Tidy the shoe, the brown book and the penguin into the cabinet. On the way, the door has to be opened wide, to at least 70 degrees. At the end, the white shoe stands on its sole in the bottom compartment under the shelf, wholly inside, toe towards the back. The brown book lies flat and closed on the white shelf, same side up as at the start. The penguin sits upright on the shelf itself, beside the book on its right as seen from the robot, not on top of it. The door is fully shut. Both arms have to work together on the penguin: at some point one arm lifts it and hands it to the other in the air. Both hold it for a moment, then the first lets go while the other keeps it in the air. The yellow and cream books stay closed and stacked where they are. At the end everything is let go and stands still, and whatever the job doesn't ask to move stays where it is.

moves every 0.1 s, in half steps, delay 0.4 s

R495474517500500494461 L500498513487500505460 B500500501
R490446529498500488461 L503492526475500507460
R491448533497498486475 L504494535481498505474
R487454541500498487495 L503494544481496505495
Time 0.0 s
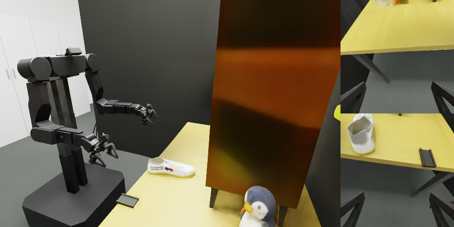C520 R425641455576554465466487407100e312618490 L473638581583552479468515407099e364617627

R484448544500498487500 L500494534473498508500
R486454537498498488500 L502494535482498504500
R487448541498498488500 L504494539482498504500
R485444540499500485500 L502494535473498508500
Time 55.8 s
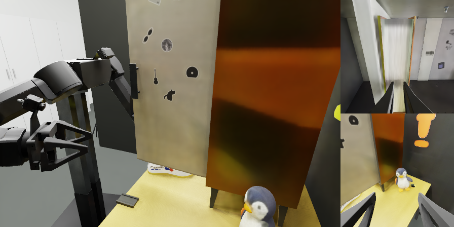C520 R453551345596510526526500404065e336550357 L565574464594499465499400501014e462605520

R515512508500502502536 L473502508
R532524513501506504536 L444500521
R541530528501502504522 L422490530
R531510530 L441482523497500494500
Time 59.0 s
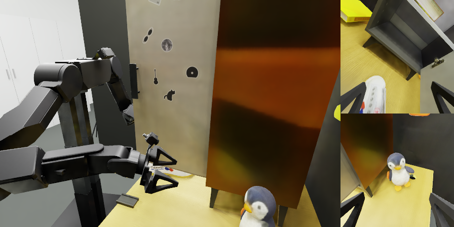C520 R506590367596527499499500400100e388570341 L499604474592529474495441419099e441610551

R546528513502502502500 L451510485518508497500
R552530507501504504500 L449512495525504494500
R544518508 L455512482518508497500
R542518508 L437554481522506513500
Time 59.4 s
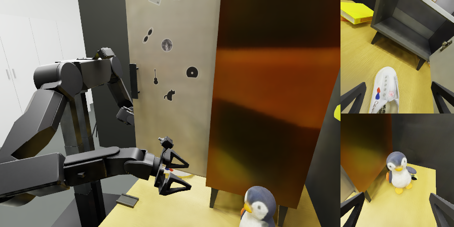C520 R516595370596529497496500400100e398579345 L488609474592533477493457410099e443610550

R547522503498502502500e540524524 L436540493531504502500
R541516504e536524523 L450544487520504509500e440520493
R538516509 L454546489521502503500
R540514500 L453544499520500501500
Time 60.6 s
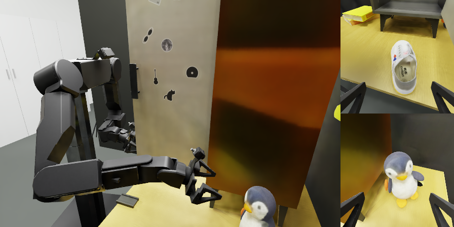C520 R539605371595531494494500400100e419587355 L464630474592538488487500401099e417617546

R523508505 L501518496e458500492
R523506505 L501518492e452500491
R525504506 L492530501499494506500
R521502507 L496522499
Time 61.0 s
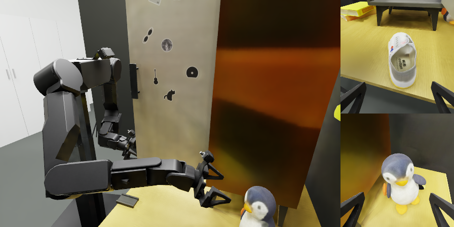C520 R545608370595531494493500400100e424587357 L463640472592538487486501401099e411617545

R519502507 L501512496
R517502508 L499510496
R518500510 L497512494e475500492
R518500510 L495514497e475500492
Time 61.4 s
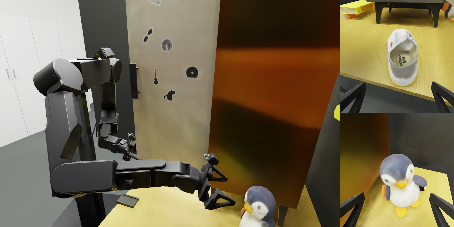C520 R548609369595532493493500400100e427587358 L463643471592537487486502401099e406617545

R518500510 L494510499
R513500508 L497504496
R507498509
R505496509 L497496496
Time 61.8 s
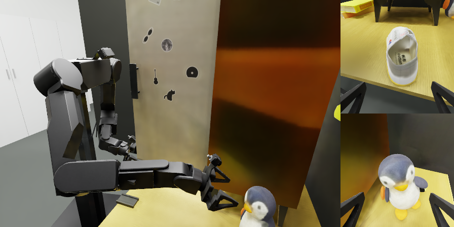C520 R551610369595532493493500400100e429587359 L464647471592537487485502401099e405618544

R505496509 L497496496
R505496509 L497496496
R505496509 L497496496
R505496507 L500496498
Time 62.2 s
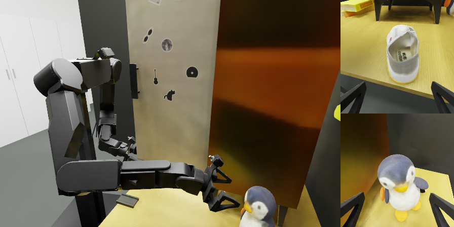C520 R552610369595532493493500400100e431587359 L464648471592537488486503401099e403618544

hold
hold
L500496498
hold
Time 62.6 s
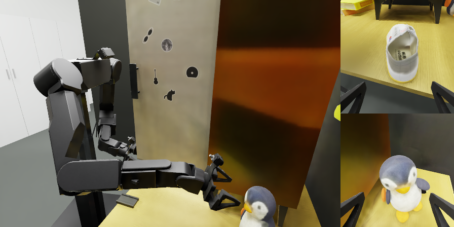C520 R552610370595531494493500400100e431587360 L463649471592538488486502401099e403618543

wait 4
L523508491
L546518481
L560520483
L563518491503500493500
L552522498
L548524499
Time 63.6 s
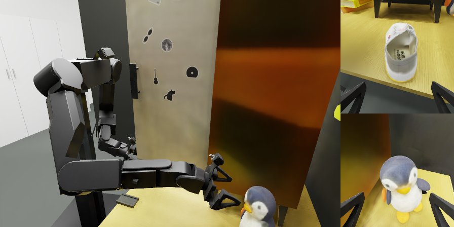C520 R552610370595531494494500400100e431587360 L464649469591539487486499401099e403618542

L552520498
L554518498
L536514501
L519508503
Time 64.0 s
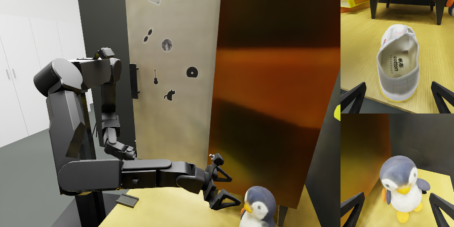C520 R552610370595531494494500400100e431587360 L474653467592538487486499401099e409619539

L507506503502500500460
L506504501502500500460
L507504503502500500460
L507504503502502500460
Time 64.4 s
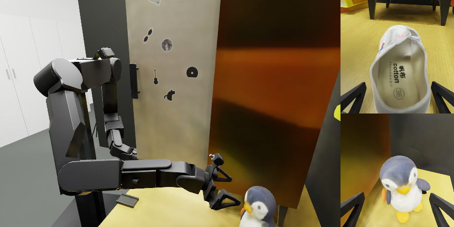C520 R552610370595531494494500400100e431587360 L481655466592537487486499401099e413619537

L507504503502502500460
L507502503502500500460
L506502501
L507502503
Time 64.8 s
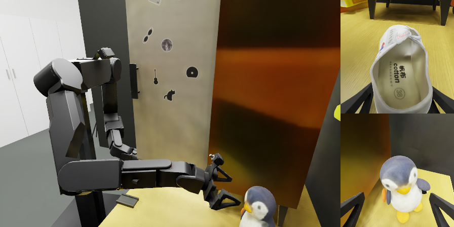C520 R552610370595531494494500400100e431587360 L481655466592537487486499401074e413619537

L507470503
L507436503
L509402509499504496490
L512382514497508490490e529488544
L521368521492512489490e532482556
L518368528491514493490
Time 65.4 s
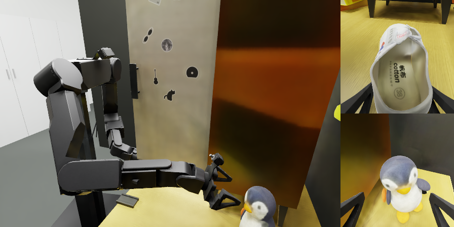C520 R552610370595531494494500400100e431587360 L481654466591541488487501401074e414619538

L524362539494514489490
L524358537492514489490
L513402516491510491490
L505442503492504489490
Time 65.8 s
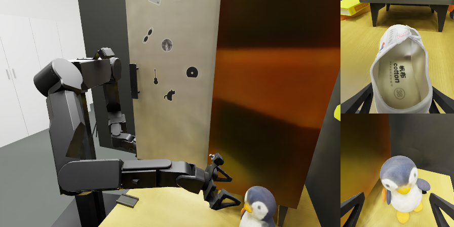C520 R552610370595531494494500400100e431587360 L481638470589543485482502402074e419617545

L498478498497502494490
L498482498
L498484498
L500484498
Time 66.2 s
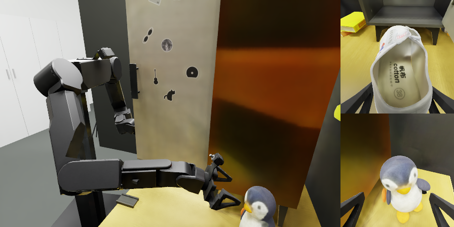C520 R552610370595531494494500400100e431587360 L485621477589540478476501403074e427613555

L500484498
L500486500
L500490500
L500494500
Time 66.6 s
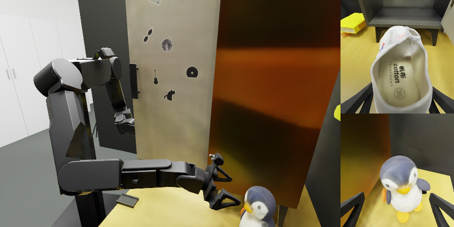C520 R552610370595531494494500400100e431587360 L485620476589539478475501403074e427613555

hold
hold
hold
hold
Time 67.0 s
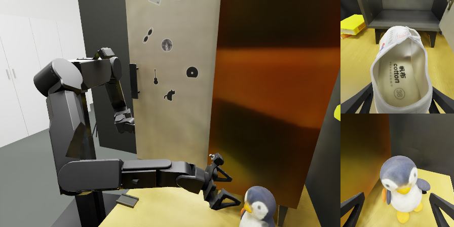C520 R552610370595531494494500400100e431587360 L485618476590538477475500403074e427613555

L530498496500502500490
L560496493500506500490
L578494495500506500490
L588492507503502495490
L581502504504502499490
L577504503504502499490
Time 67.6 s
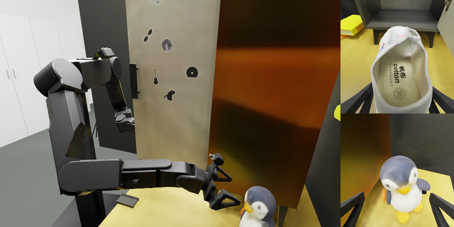C520 R552610370595531494494500400100e431587360 L486618474588539474472499404074e429612555

L581502502502502500490
L583502504502502500490
L584500506504500499490e532486497
L583502504504500499490e531488489
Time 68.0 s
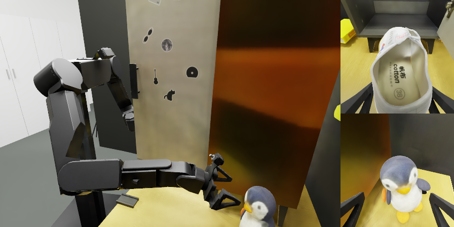C520 R552610370595531494494500400100e431587360 L499616472587538469467499406074e439609556

L583508498
L579504488500498502490
L580502482
L580502480
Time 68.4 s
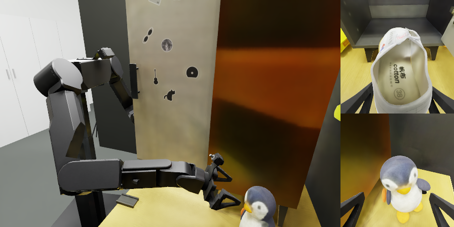C520 R552610370595531494494500400100e431587360 L515615471586537465462500407074e448605555

L578506480500498502490
L576508479
L580510480
L578508478499494504490
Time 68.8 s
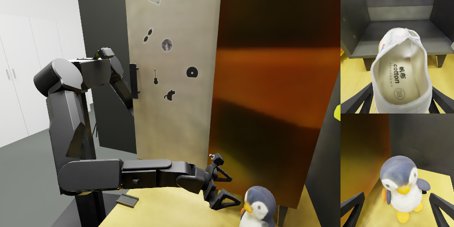C520 R552610370595531494494500400100e431587360 L527615468586537464461501408074e455603553

L577508476499494504490
L577508476
L576508479e531486449
L576508481e531484449
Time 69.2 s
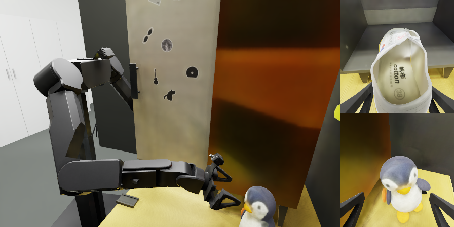C520 R552610370595531494494500400100e431587360 L540616463585537463460502408074e463601546

L578510480498494502490
L555508490
L550508495499496504490
L551510488
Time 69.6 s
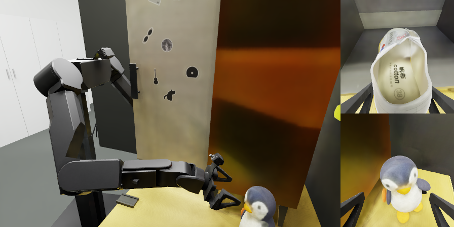C520 R552610370595531494494500400100e431587360 L555616456585537463460501408074e470597536

L562510483499496506490
L564504482499494504490
L549510489499494504490
L530524498499496506490
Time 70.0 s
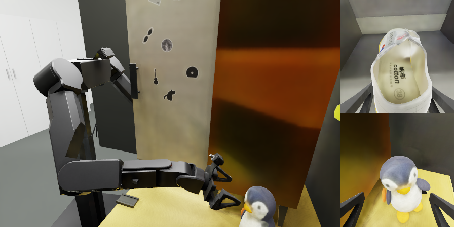C520 R552610370595531494494500400100e431587360 L565617453586536463460502408074e476594529

L518516501497496507490
L511508504497496505490
L505508503497496505527
L502506502499496504527
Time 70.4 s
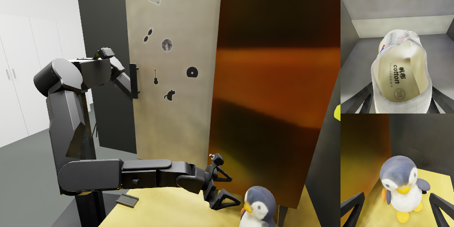C520 R552610370595531494494500400100e431587360 L573618449586536464460503408074e481589522

L502506502499498504524
L500510500499498504505
L500512502
L500510502
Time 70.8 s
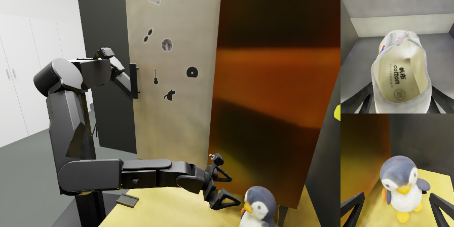C520 R552610370595531494494500400100e431587360 L575619449586537464461502408084e482588520

L499508504
L476502514
L449500524
L427496525
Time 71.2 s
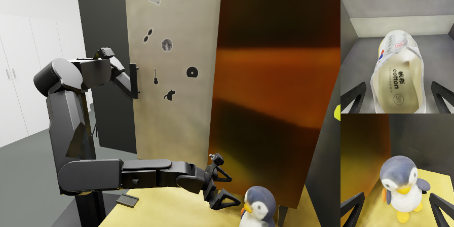C520 R552610370595531494494500400100e431587360 L575619449586537464461501408099e481588520

L422500532
L450494516
L447488510499506496500
L436492520
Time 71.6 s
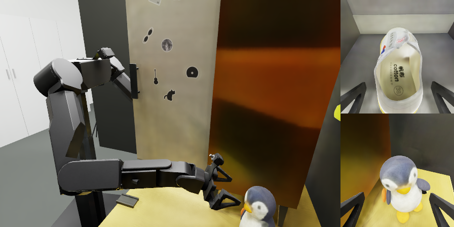C520 R552610370595531494494500400100e431587360 L571619451586539466463499407099e479591523

L423494526e446536546
L440510519e454530533
L451502511
L464488517
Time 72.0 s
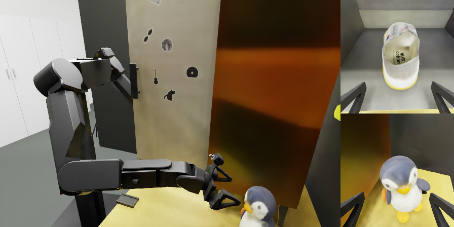C520 R552610370595531494494500400100e431587360 L561618456586538465463499407099e473596531

L465488521
L462502518
L466504513
L473498510
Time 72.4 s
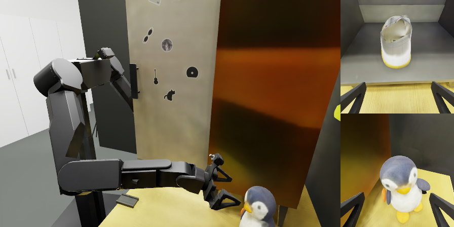C520 R552610370595531494494500400100e431587360 L550619459585539464462499408099e465601537

L477498509
L477500509
L477502511
L477504511
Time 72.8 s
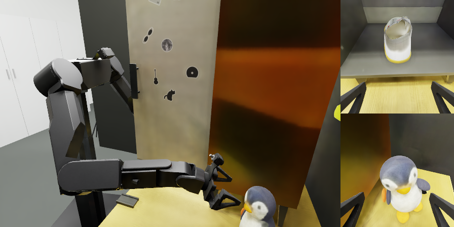C520 R552610370595531494494500400100e431587360 L546618461585538464462499408099e462603541

L481504509
L484504504
L488502502
L490504503
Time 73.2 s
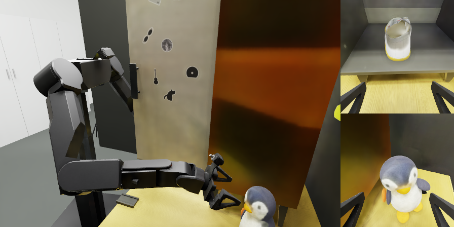C520 R552610370595531494494500400100e431587360 L544617462585538464462499408099e461603542

L490504503
L492504503
L494502501
hold
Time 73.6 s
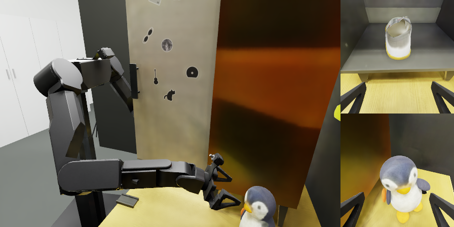C520 R552610370595531494494500400100e431587360 L543617463586538465462499407099e460604543

hold
hold
hold
R525512494500502500500
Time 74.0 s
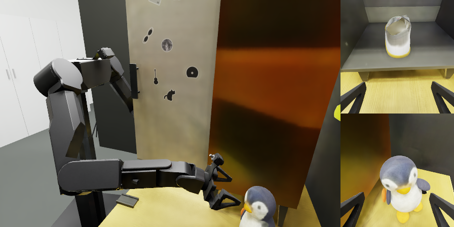C520 R552610370595531494494500400100e432587360 L541618463585538464462500408099e460604544

R553526490500506500500
R543524492502506502500
R532524497
R531526489
R541524490
R542520496
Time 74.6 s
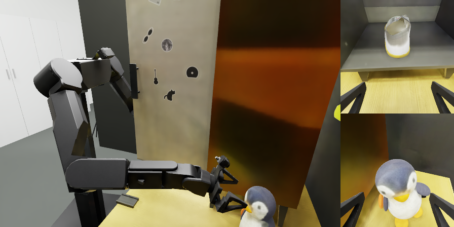C520 R558612369595530492491500400100e437586362 L541618463585538464461500408099e459604544

R540522496
R539524492
R539522490
R537524490
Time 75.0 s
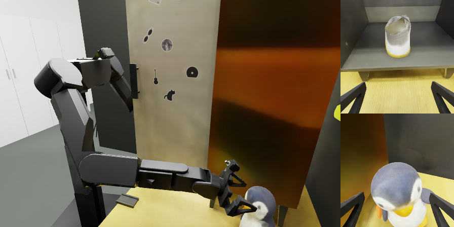C520 R566614368595530492492501400100e445584366 L541618463585538464462500408099e459604544

R519520493
R503516495
R495512497498502502460
R496508501498500502460
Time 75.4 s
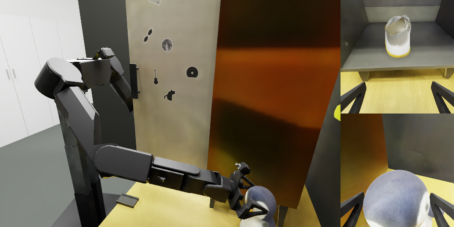C520 R573616368595530493492501400100e453580371 L541618463585538464462500408099e459604544

R496508503498500502463
R496506503500500500463
R496506503500500500463
hold
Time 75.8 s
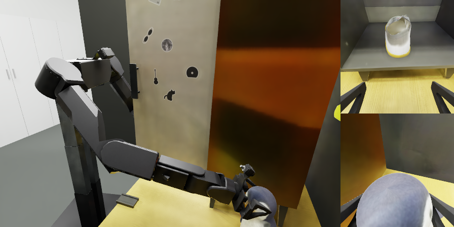C520 R576618367595531492491501400089e457578373 L541618464585538464462500408099e459604544

R498504502
R498484502
R498464502
R498446500
R498434488
R496450474
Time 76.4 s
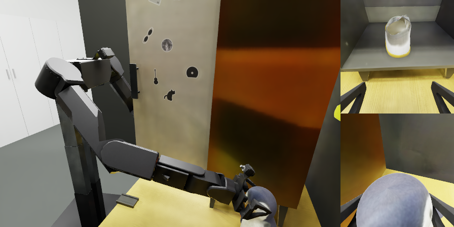C520 R576618367595531491491501400089e457578373 L541618464585538464462500408099e459604544

R497470476
R497486480
R497488482
R497490482
